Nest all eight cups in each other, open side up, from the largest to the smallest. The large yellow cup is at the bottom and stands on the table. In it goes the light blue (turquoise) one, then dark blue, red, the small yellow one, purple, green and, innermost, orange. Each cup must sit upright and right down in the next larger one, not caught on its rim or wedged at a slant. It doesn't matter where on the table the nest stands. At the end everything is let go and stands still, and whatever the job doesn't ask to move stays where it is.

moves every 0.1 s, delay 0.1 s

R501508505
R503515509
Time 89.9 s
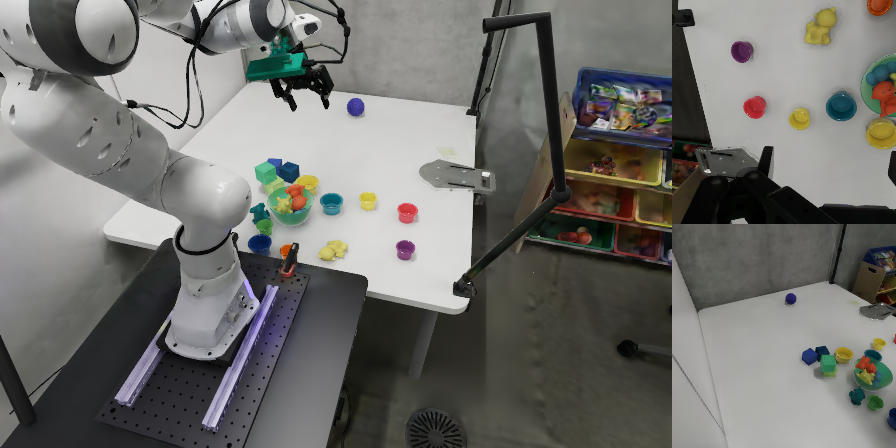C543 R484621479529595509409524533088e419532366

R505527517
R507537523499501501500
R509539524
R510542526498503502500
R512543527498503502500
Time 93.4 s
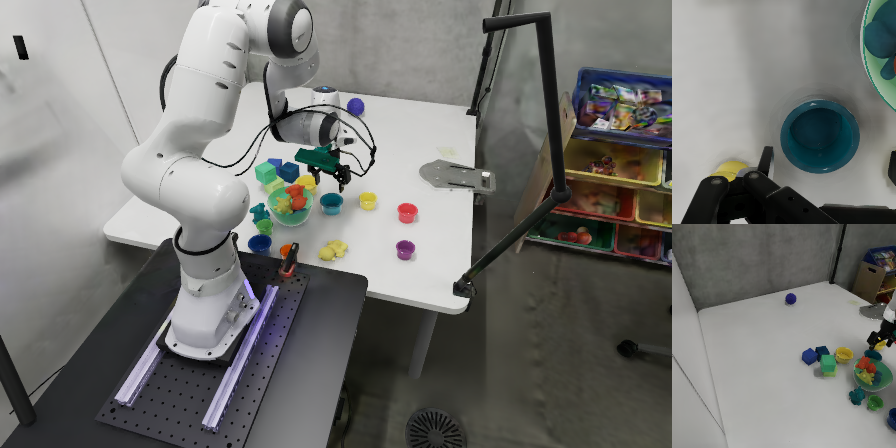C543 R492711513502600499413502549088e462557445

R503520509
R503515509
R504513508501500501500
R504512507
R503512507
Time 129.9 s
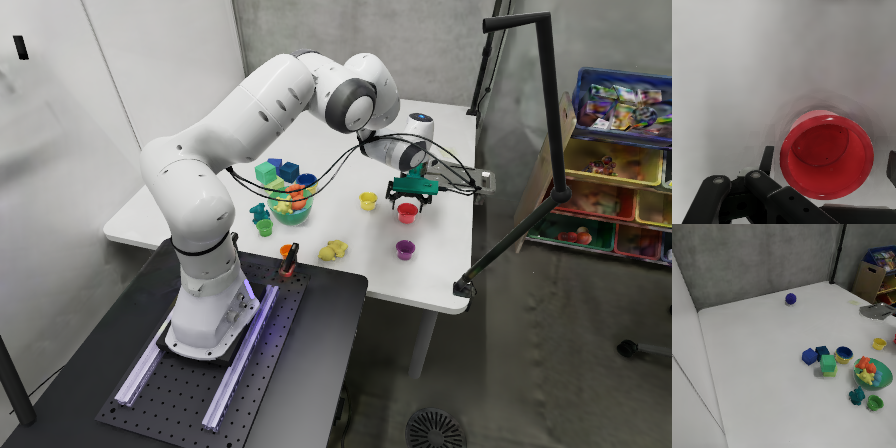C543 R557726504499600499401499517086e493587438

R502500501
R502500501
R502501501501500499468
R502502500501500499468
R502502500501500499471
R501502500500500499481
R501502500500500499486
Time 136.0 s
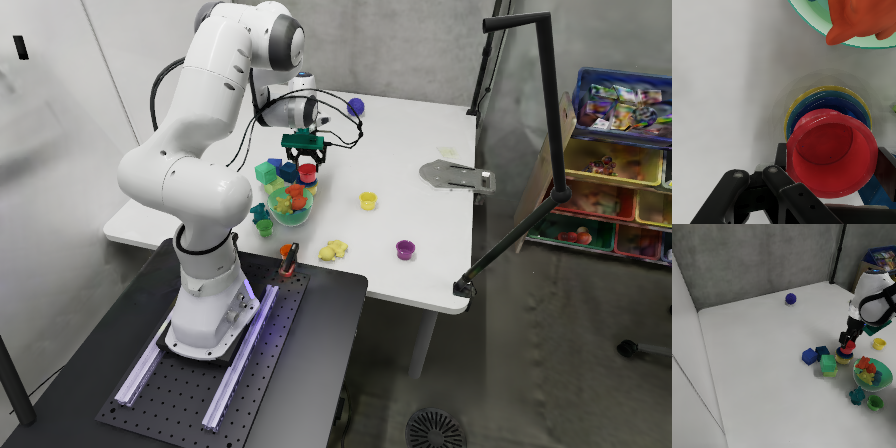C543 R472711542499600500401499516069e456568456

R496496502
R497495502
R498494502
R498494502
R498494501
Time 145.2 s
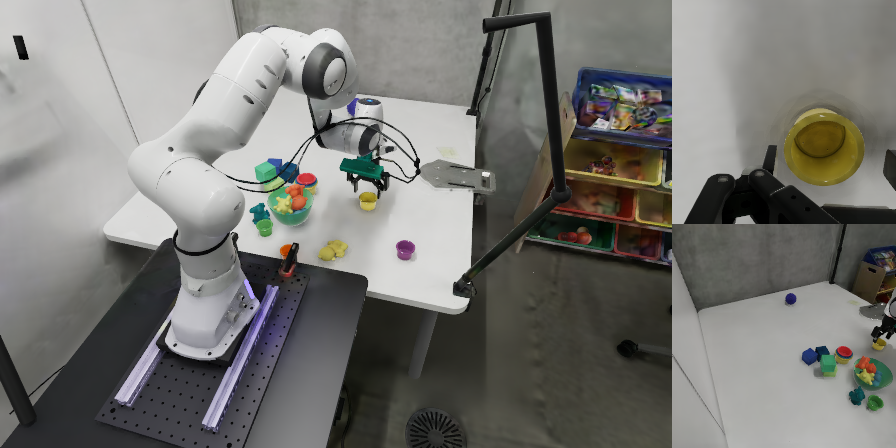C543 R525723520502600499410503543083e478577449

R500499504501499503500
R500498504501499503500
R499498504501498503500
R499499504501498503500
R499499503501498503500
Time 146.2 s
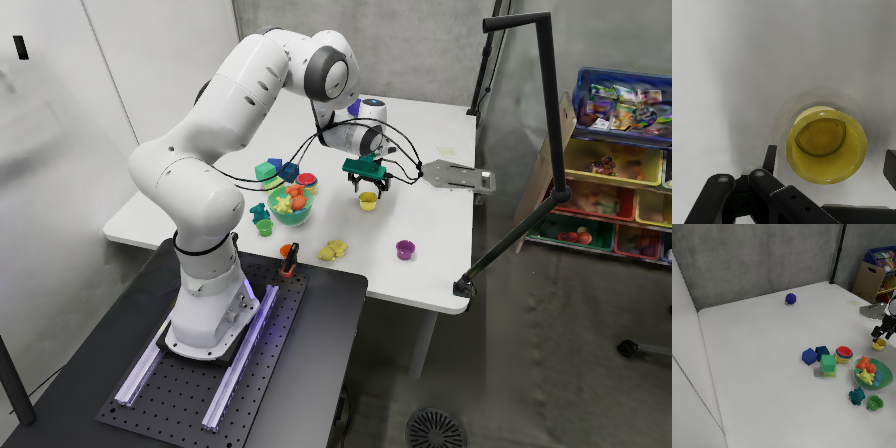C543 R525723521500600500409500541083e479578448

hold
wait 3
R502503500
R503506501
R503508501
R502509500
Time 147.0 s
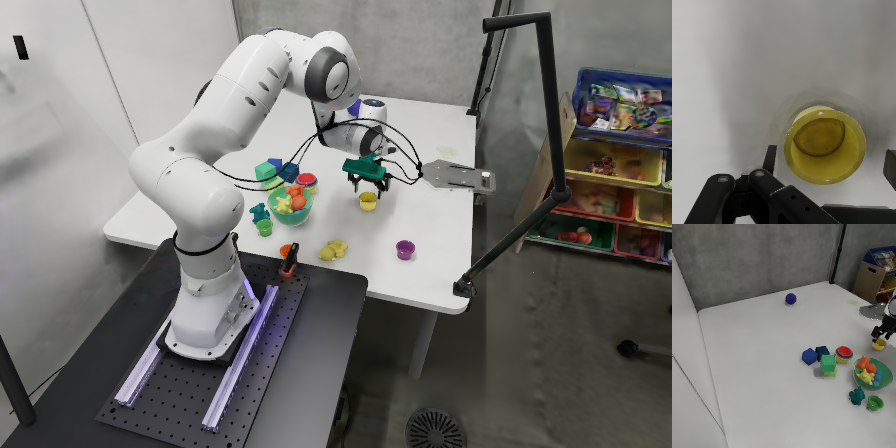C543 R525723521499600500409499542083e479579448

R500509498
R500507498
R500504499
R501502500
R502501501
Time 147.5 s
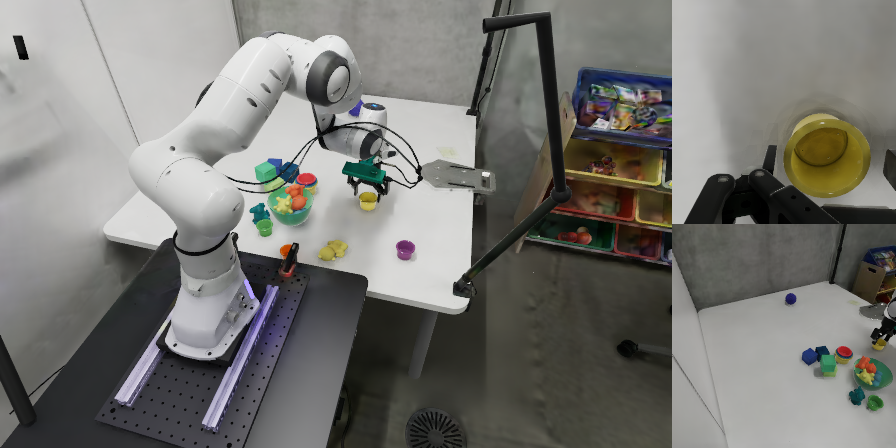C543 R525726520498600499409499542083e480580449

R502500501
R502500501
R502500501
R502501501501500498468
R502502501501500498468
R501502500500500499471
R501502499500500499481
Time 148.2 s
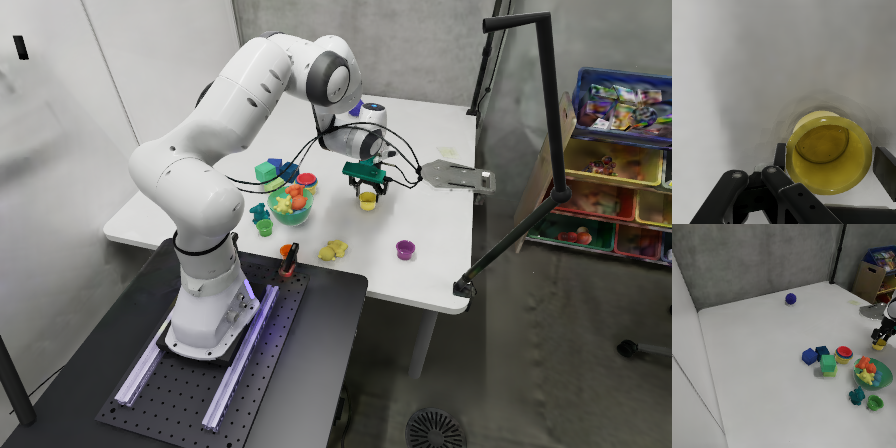C543 R525726521499600500409499542065e480580449

R500502498499500499486
R500502498499500499486
R500502498499500499486
R500502498
R500502498
R500502499
R500502498
R500502498
R500502498
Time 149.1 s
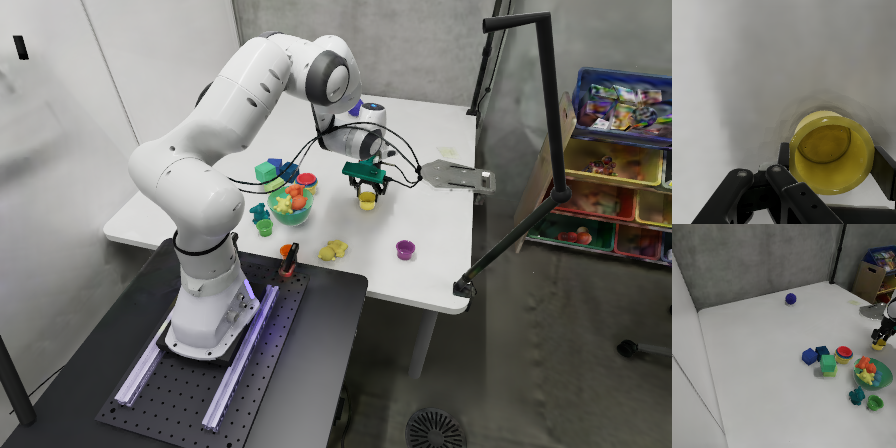C543 R525726521500600500409500541065e479580449

R500502498
R500502498
R500493498
R500484498
R493466501
R487448504
R474443507
R461445507
R452452506498502502490
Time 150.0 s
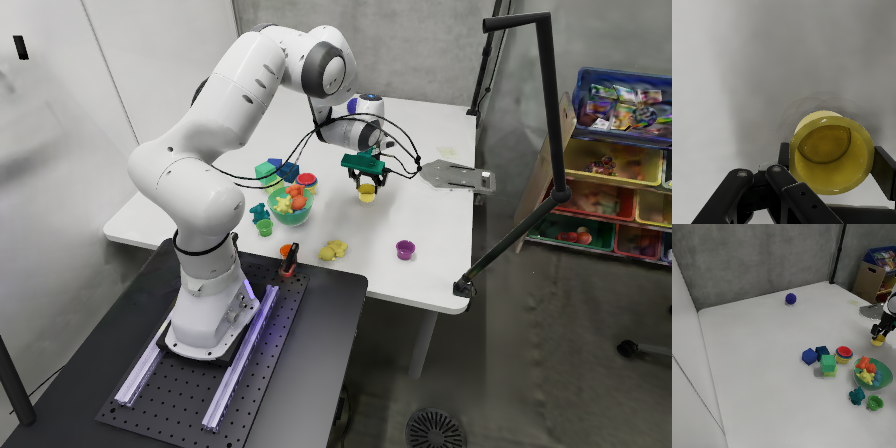C543 R522716525502600502408501540065e476575449

R460465501498502502490
R459474501498502502490
R457480502498502502490
R452483505498502502490
R461484504498502502490
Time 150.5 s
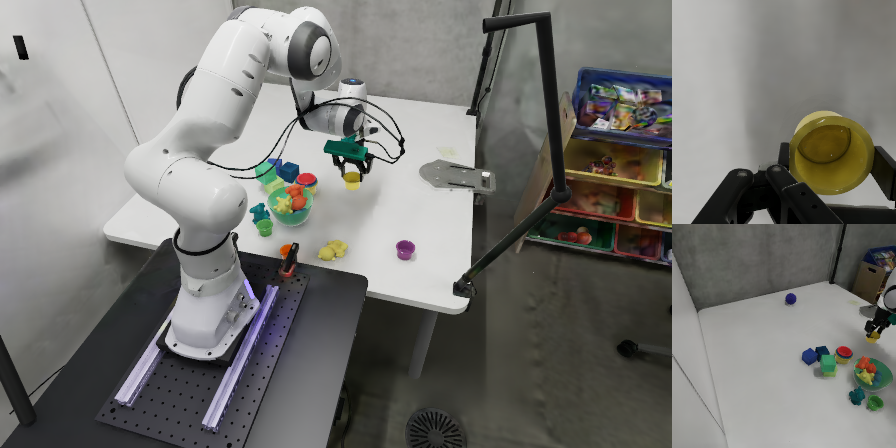C543 R510710529502600501408501540065e469568449

R459485506498502502490
R459485507498503502490
R454486508498503502490
R462486505498502502490
R460486505
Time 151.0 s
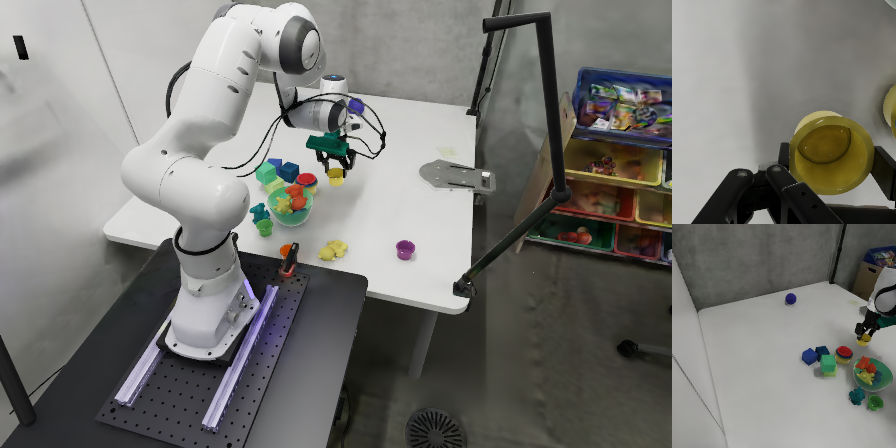C543 R494710535501600501408500540065e463567452

R459487506
R457487507
R463487504
R467488503
R472489501
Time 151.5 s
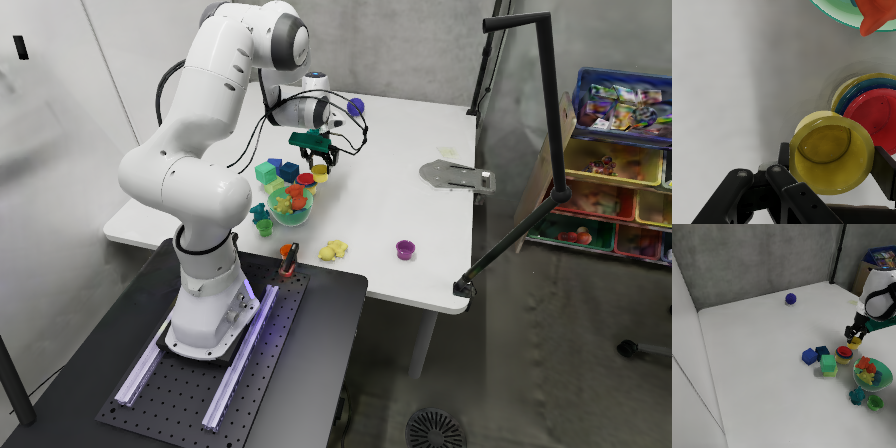C543 R481710540501600501408500540065e458567454

R475490501498502501490
R478490500
R480491499
R484491499
R487493498
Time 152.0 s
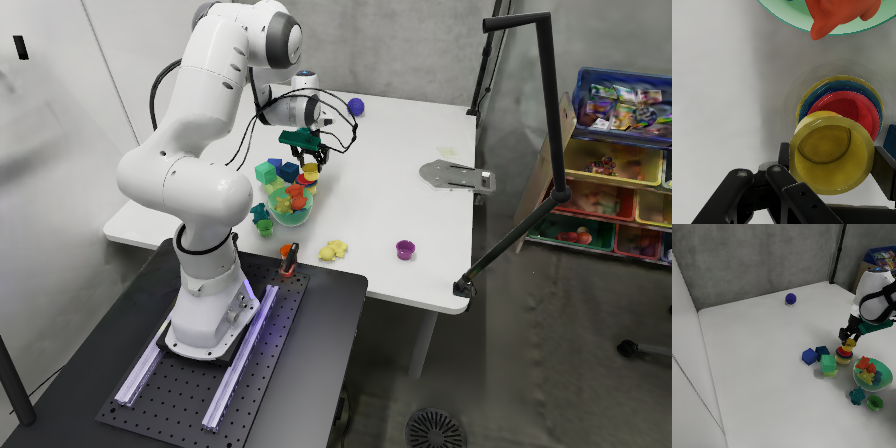C543 R474710542501600501408500540065e455567456

R488494498
R489496498
R488498498
R490498498
R492497498
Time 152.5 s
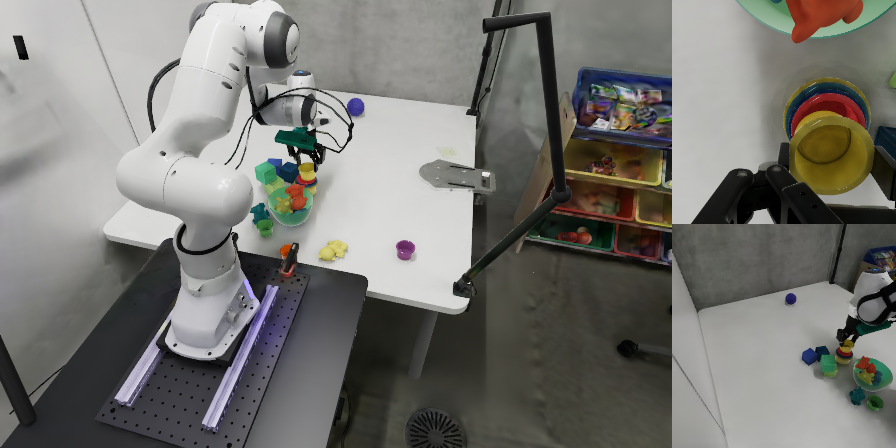C543 R472710543500600501408500540065e453567456

R495496498
R496495498
R497495498
R497495498
R497495498
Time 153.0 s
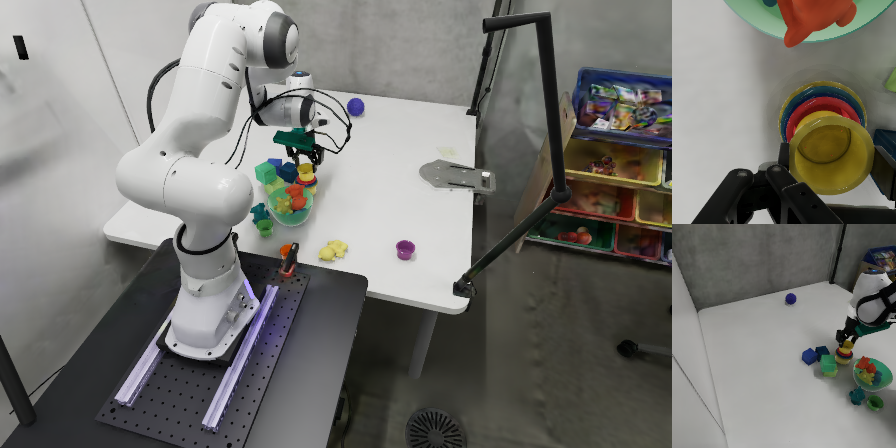C543 R471711542500600500409500541065e453567456

R499494499
R500495499
R501495499
R502497499
R501499499
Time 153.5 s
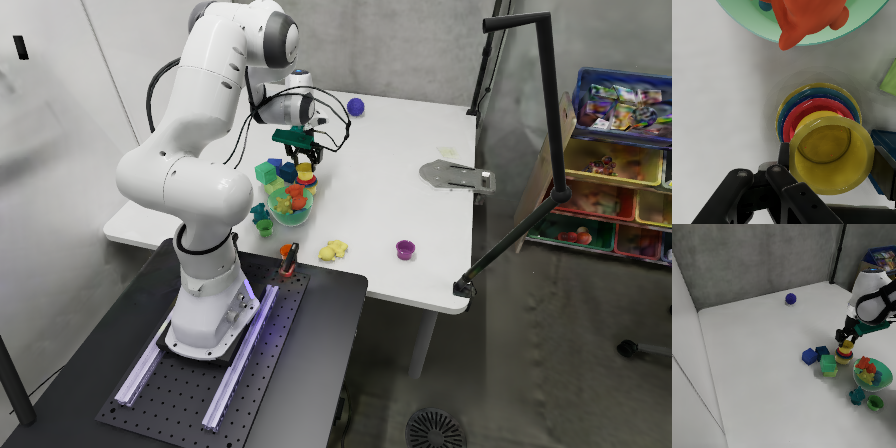C543 R470709543500600499409500542065e453567456

hold
hold
R499501499
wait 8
R501502502
R502504503
R502507504
R502511505
R502516505
R502520505
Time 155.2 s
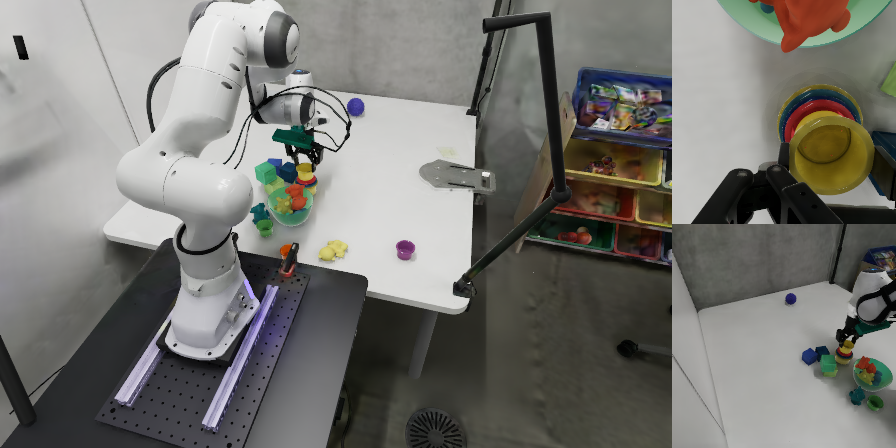C543 R470710542500600499409500542065e454567456

R503522506
R504522509
R504519510
R504519510
R504518509503500499490
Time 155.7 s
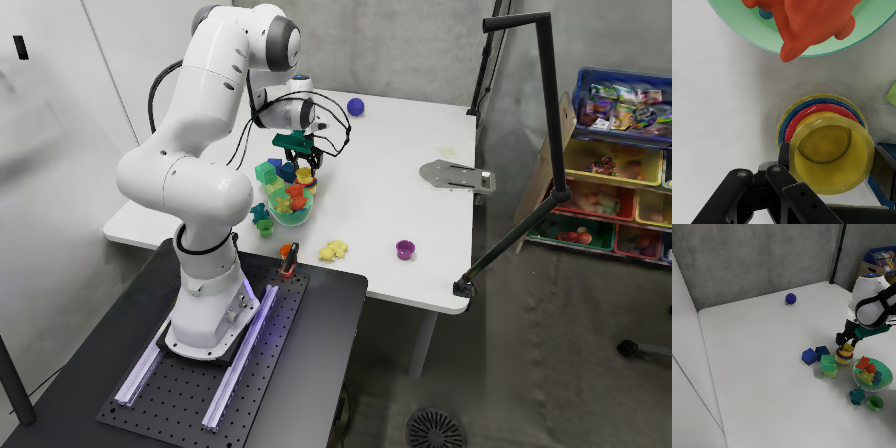C543 R469714540499600497409500542065e454569457

R505515509503500499490
R505514507503500499490
R505514505
R505512505
R505510506
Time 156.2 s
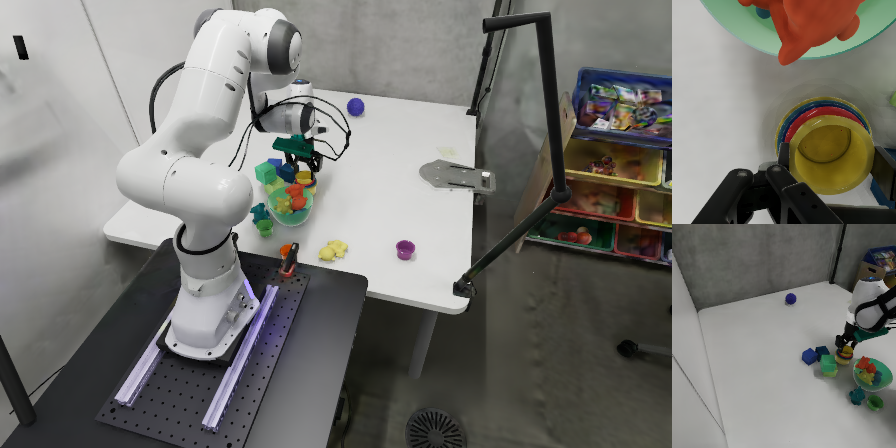C543 R469717540499600498409500542065e454571458

R504509506
R505508506
R505507506
R505507506
R504507505
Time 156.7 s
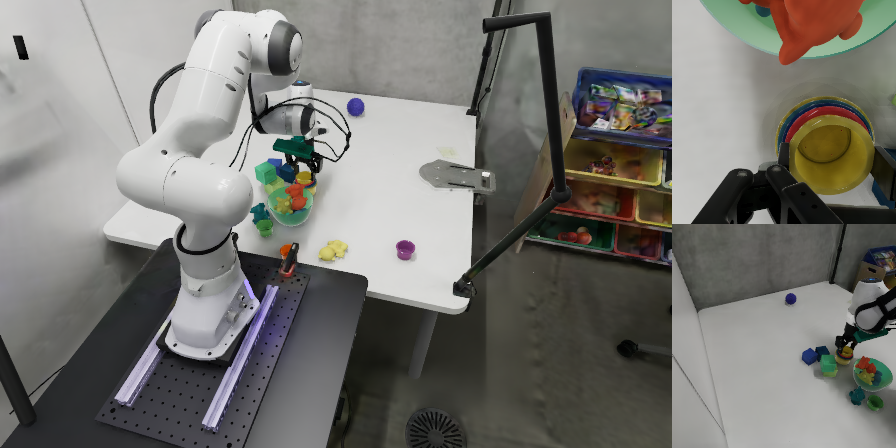C543 R470718541499600498409500542065e455572458

R503505505
R501503504
R501501504
R500499503
hold
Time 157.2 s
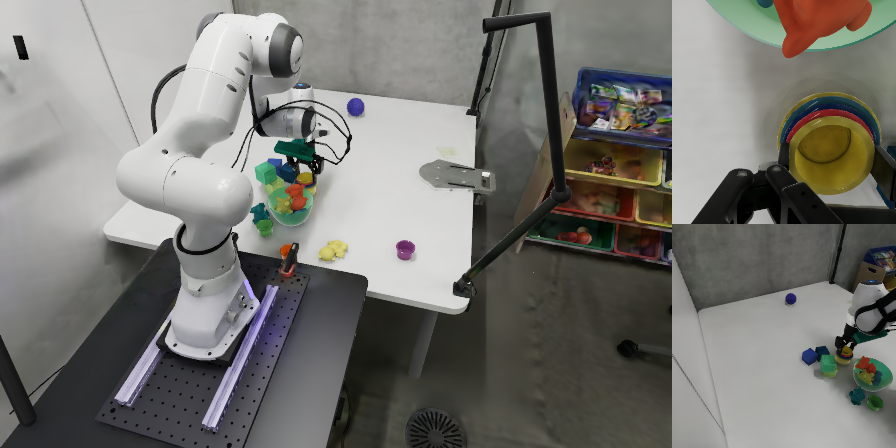C543 R471719542499600500409499542065e455573459

hold
hold
hold
hold
hold
R500499499499501500514
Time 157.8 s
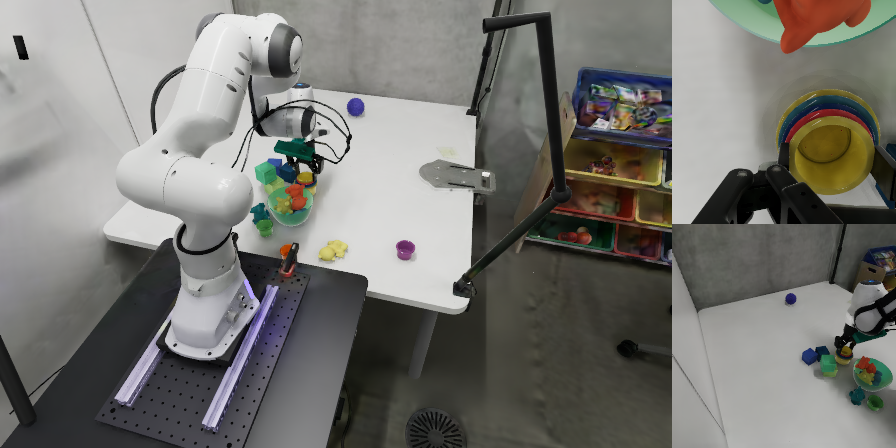C543 R470719542500600500409500541065e454573459

R500499499499501500512
R503494495499501500512
R506489492
R516487481
R524486471
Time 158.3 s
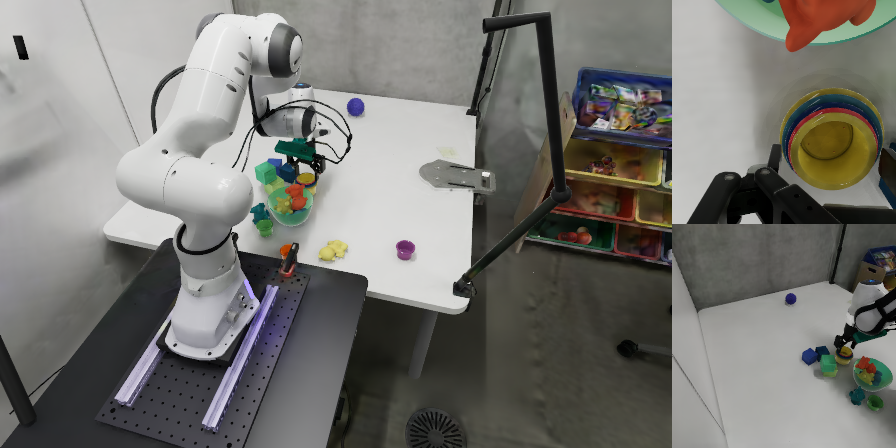C543 R472719542501600500409500542077e455572459

R527486464
R530487459500500501500
R530489457
R529490456501500501500
R519490465
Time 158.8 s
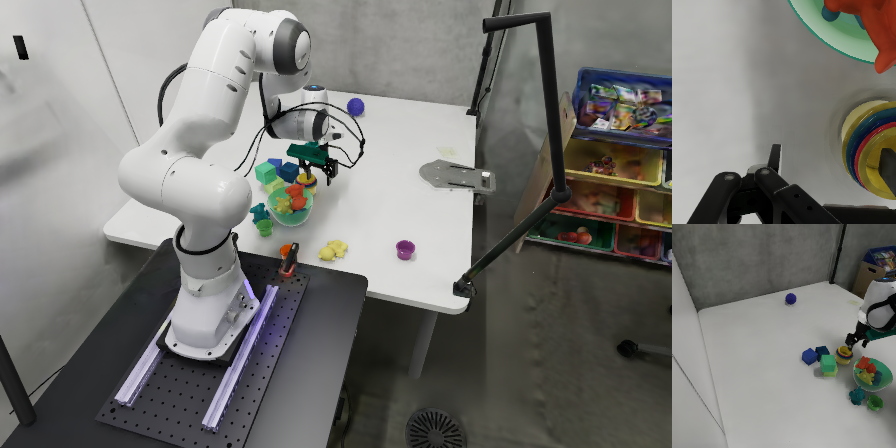C543 R485718531501600499411501545077e460569455

R519490465
R520490464501499501500
R524490460501500501500
R519491467
R520490466
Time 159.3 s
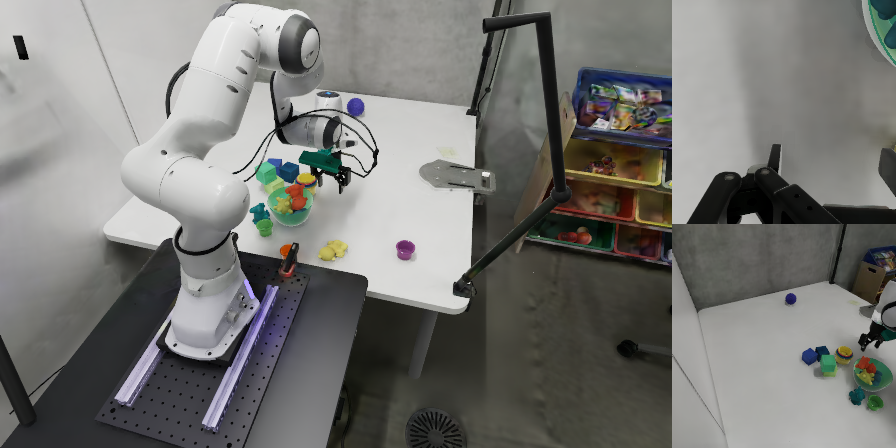C543 R495718520500600498412501547077e465566450

R521490465502500500500
R524491462502500500500
R518491468
R519491467501500501500
R521490466501500501500
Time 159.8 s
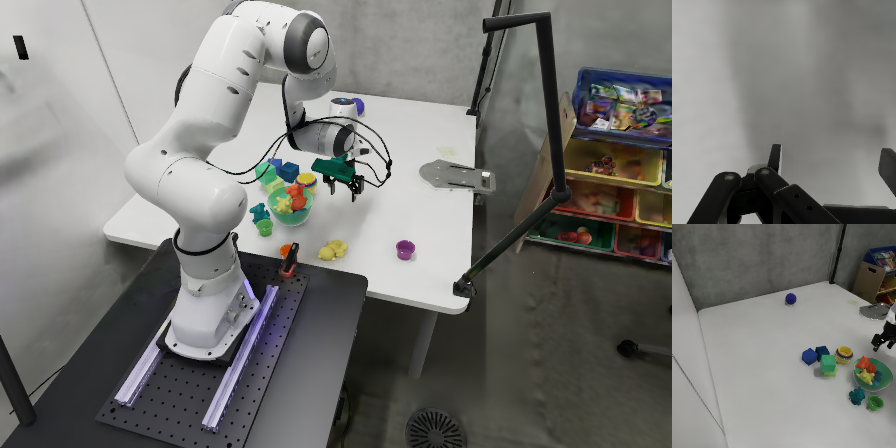C543 R504718511500600499413501549077e469564446

R525490462501501501500
R518490469
R519491468
R519491467502500500500
R523491463502501500500
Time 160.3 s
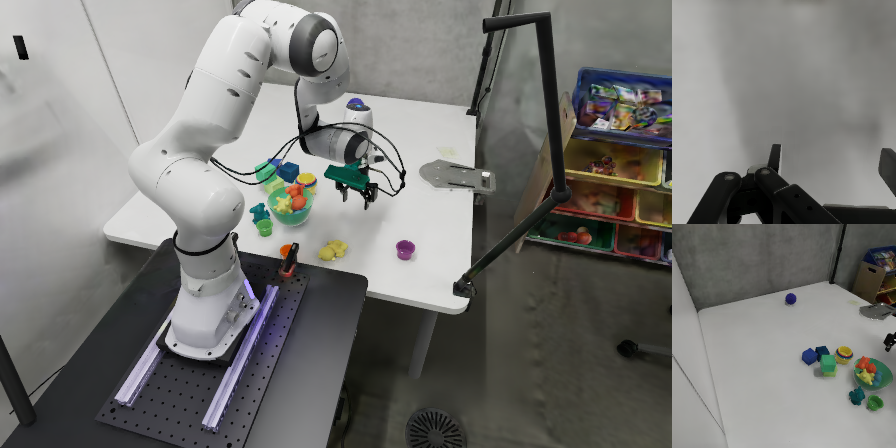C543 R515718500500600498414501552077e475563441

R517491470
R518491468
R520491468502500501500
R523491464502501501500
R517491471
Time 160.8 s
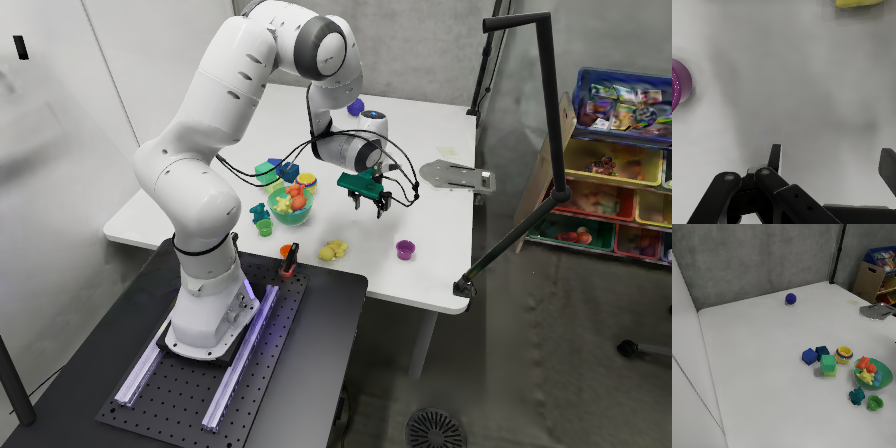C543 R525718490500600498416501554077e479562436

R518492470
R518492469502500500500
R522492466
R516492473502500500500
R518493471
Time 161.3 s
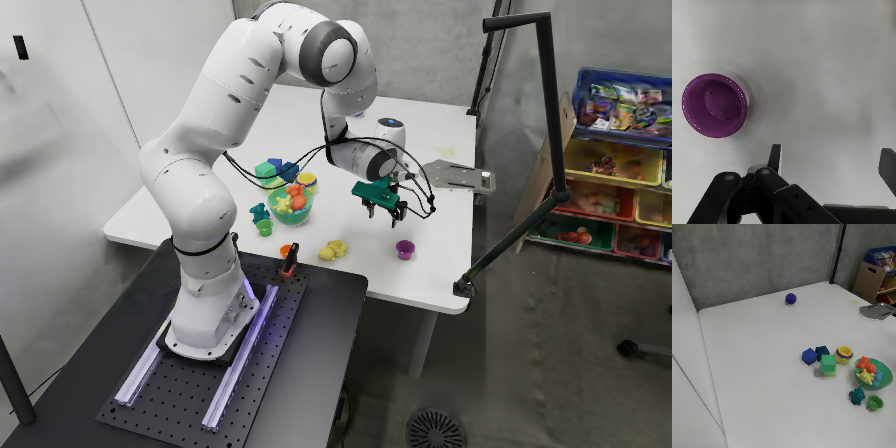C543 R535718479500600498417501556077e484562431

R520494470502500501500
R522495469
R518496475
R516499479
R513502484
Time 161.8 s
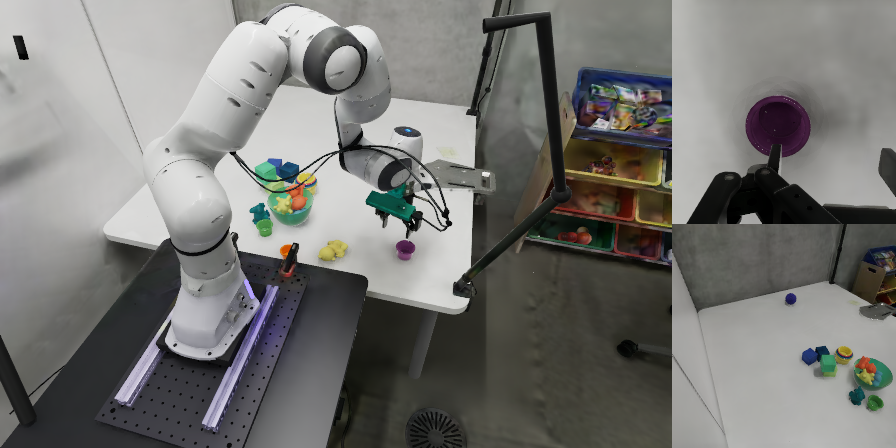C543 R545717467500600498418501557077e488562425

R511505487502499501500
R510506489
R508507491
R506506494
R504507497
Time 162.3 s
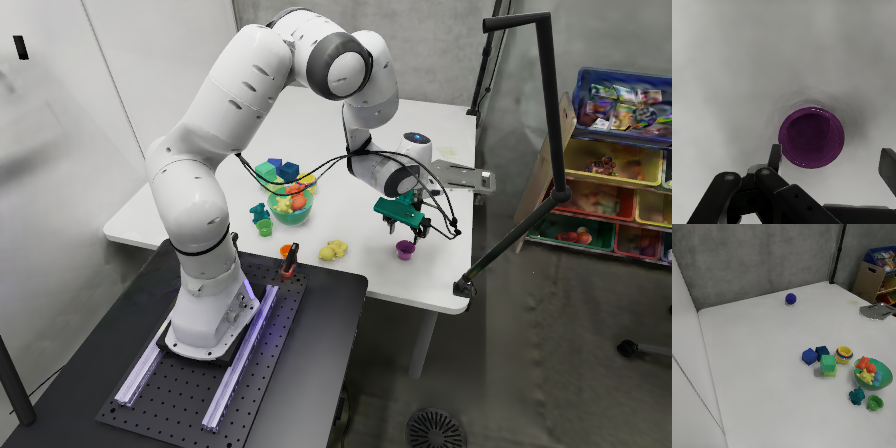C543 R549719463500600498418501558077e490563423

R502508499
R502510500
R502511500
R502510500
R502507500
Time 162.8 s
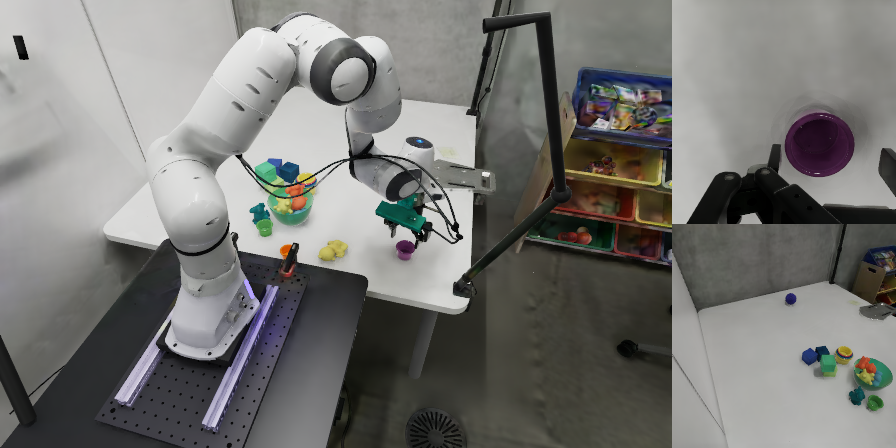C543 R549722462499600498418501558077e492565423

R502504500
R502502501
hold
hold
R499501502
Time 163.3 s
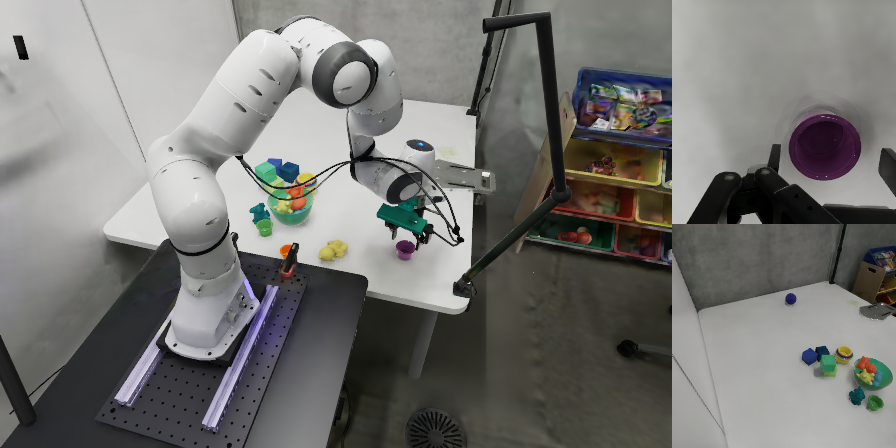C543 R551723461500600499418501557077e492567423

R498500502
R497500503
R498500502
R498500501
hold
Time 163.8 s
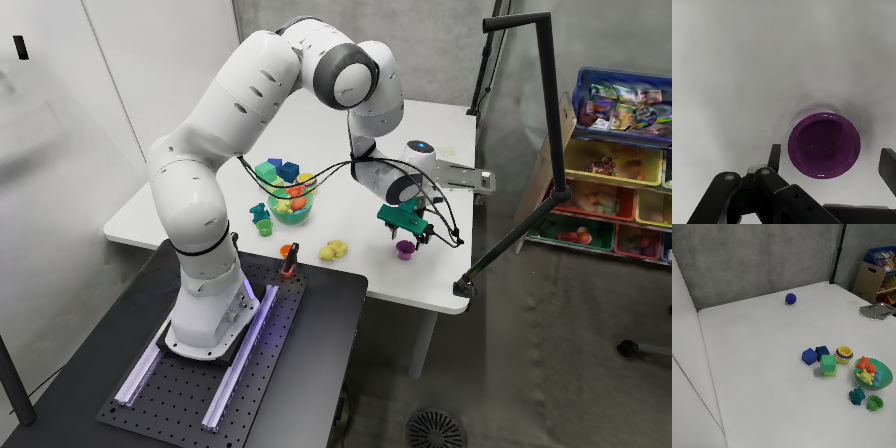C543 R550723462500600500418500557077e493567422

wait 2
R500499497
R501499496
R503503497
R503505499
R504507501
R502509501
R501509501
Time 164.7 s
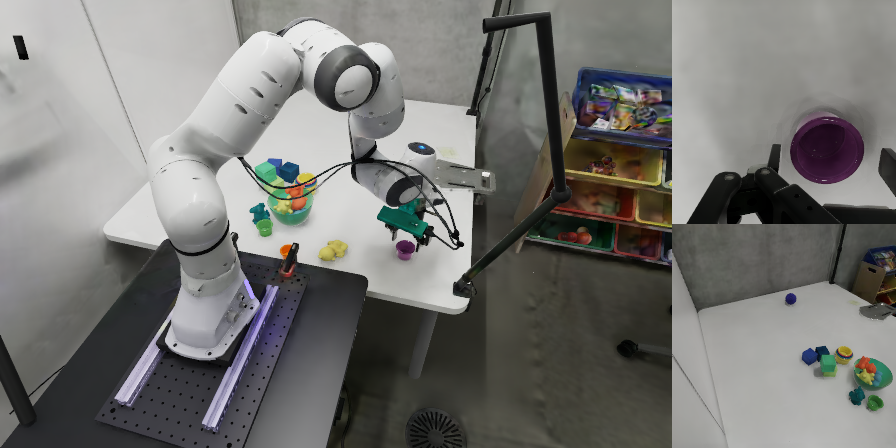C543 R550724461499600500418499557077e493567422

R500509500
R501506500
R502504500
R503502500
R504501500
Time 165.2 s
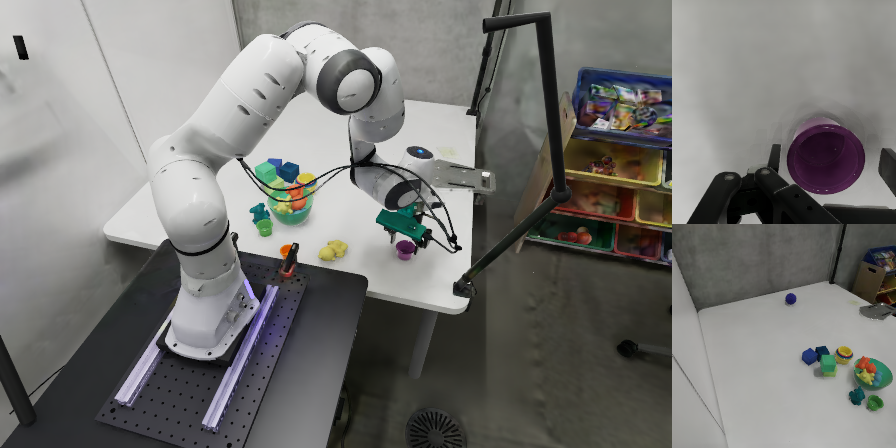C543 R549726461499600500418499557077e494569422

R504500500
R504500500
R503501500499500499468
R502502500499500499468
R501502499499500500470
R501502499499500500480
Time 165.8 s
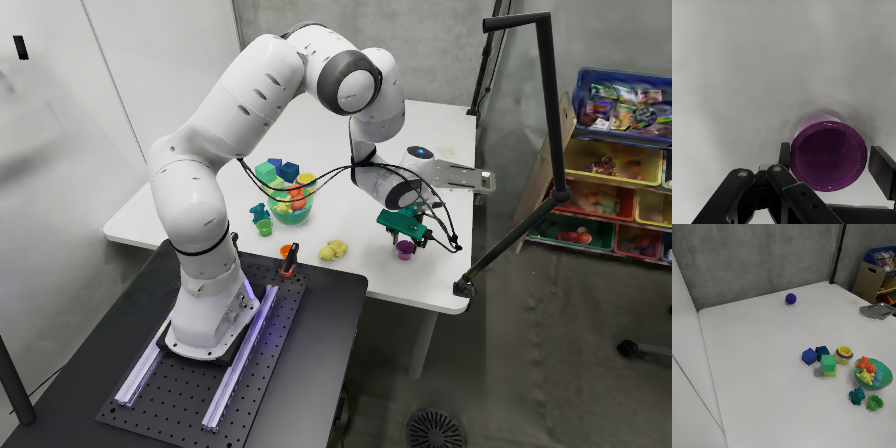C543 R550726461499600501418499557059e494569422

R501502499499500500486
R500501499499500500486
R500501499499500500486
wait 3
R500501499
R500501499
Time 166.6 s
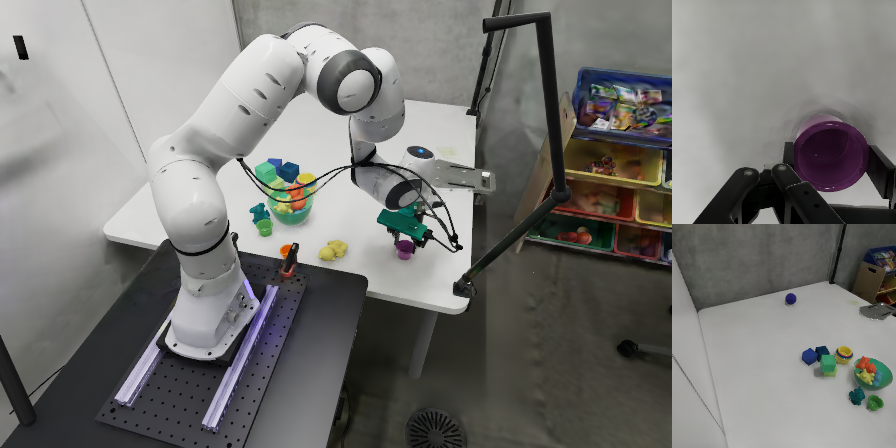C543 R551726461500600500418500557059e494569423

R500501498
R500501498
R499501499
R499493499
R499484499
R494466503
R490448508
R476437521
R460433533
R460447527
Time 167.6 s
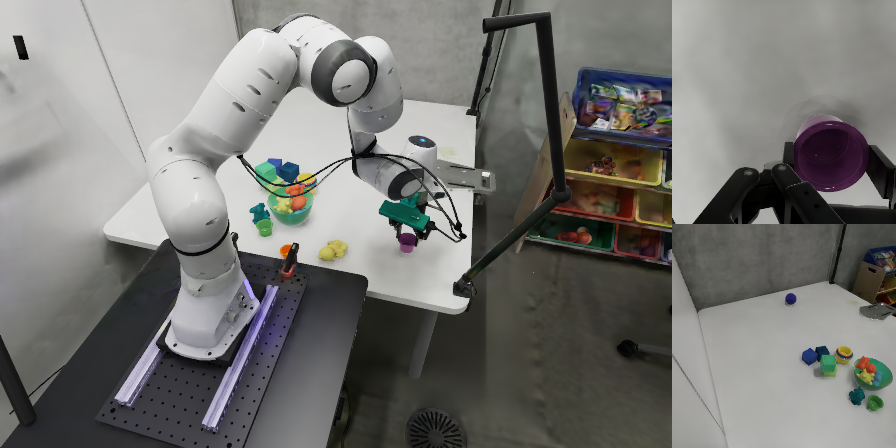C543 R550716466501600500417501556059e490564423

R456461526
R456473523
R455480525
R464483518
R464484521
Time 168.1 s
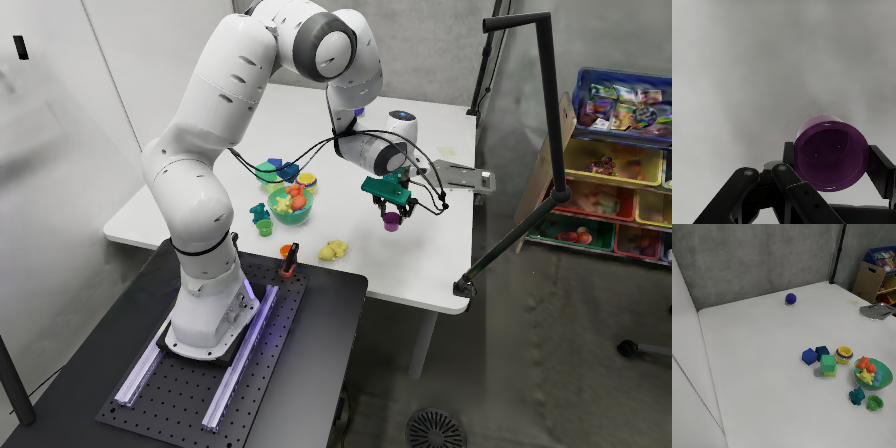C543 R538709478500600499417501556059e482557427

R463485523
R459485527
R466485521
R465485522
R464485523
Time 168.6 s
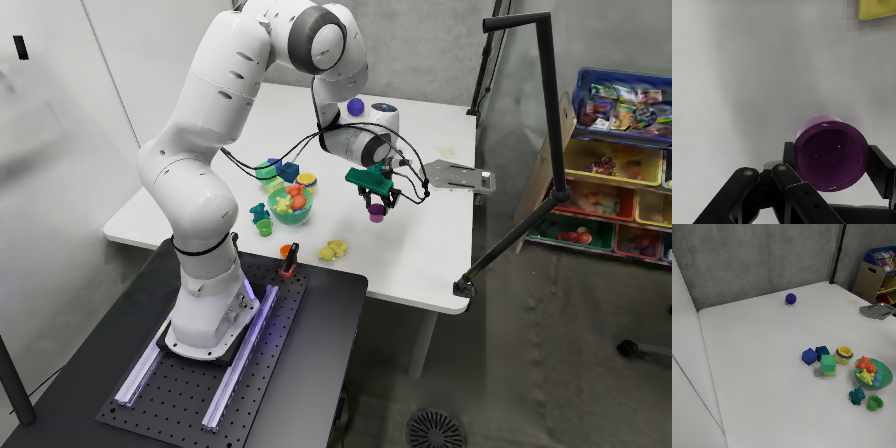C543 R529709486500600499417501556059e478556431

R460485527
R467485521
R466485522
R465485524
R462485528
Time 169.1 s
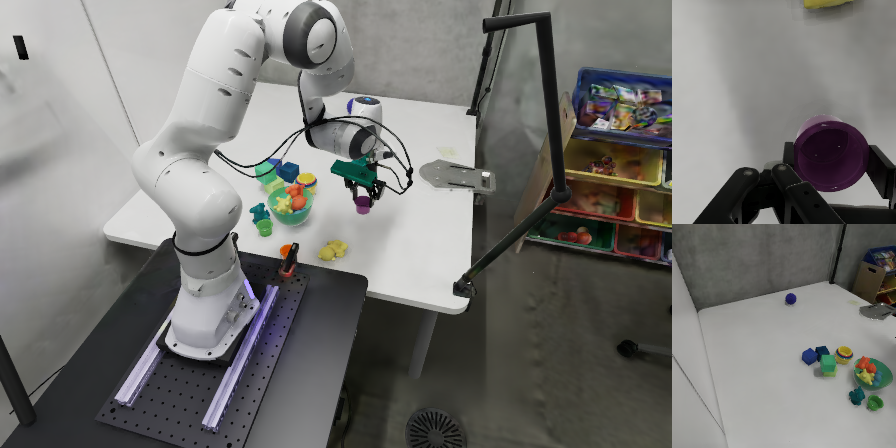C543 R518709496500600499417501556059e473556436

R469486522
R469486524
R468487525
R465487529
R471488523
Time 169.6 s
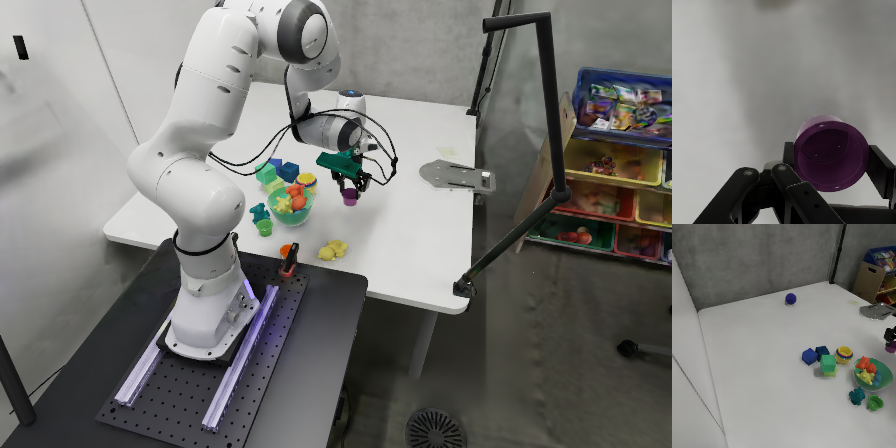C543 R508708505501600500417501556059e469556440

R469490525
R469491527
R465493531
R472494525
R470495526
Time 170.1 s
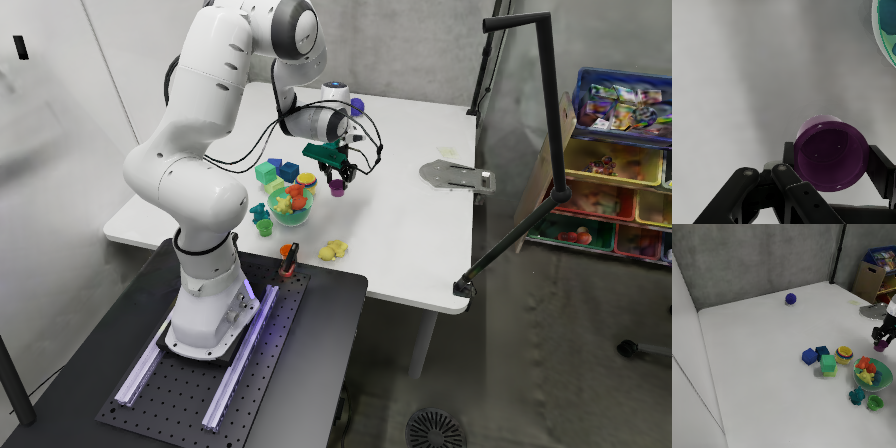C543 R497707515501600500417501556059e464557443

R469495528
R466495532
R472495525
R471496527
R470496528
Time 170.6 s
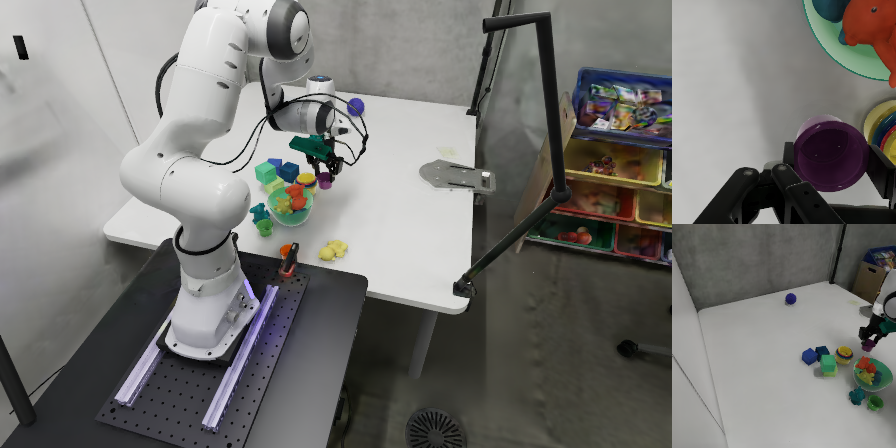C543 R486707526501600500417501556059e459559448

R468496531
R472496526
R474497523
R479498519
R481498517
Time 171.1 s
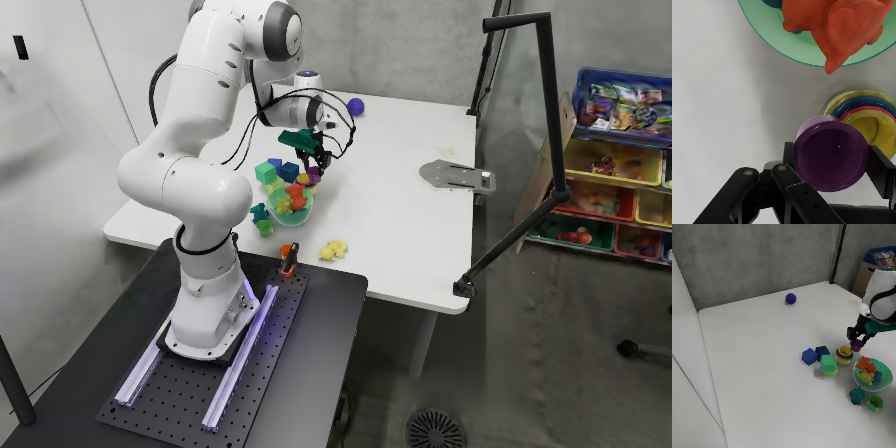C543 R478707534501600500417501556059e455562452

R483497516
R484496514
R486496511
R488497509
R489498508
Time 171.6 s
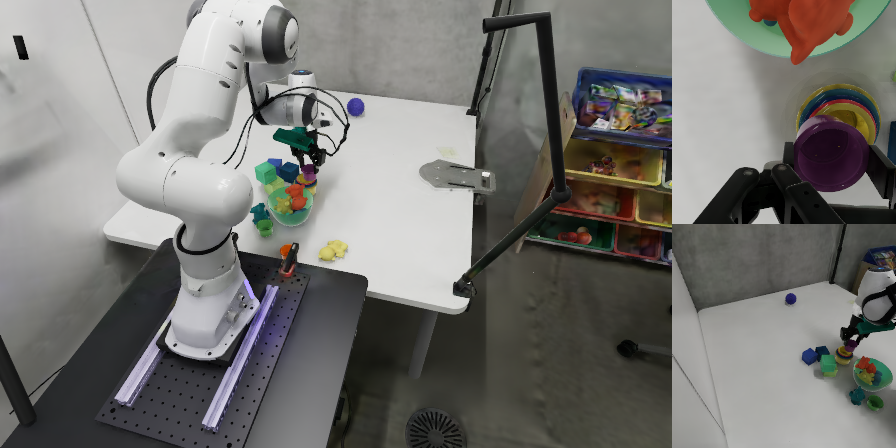C543 R474708539501600500417501556059e453564454

R489499507
R489499507
R490498506
R491496504
R493495503
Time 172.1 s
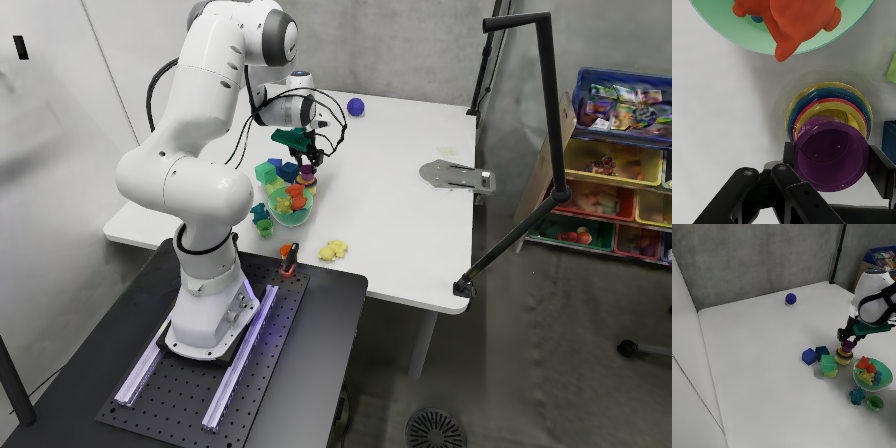C543 R472710541501600500417501556059e453566456

R494494502
R494493502
R494493501
R495493501
R496494500
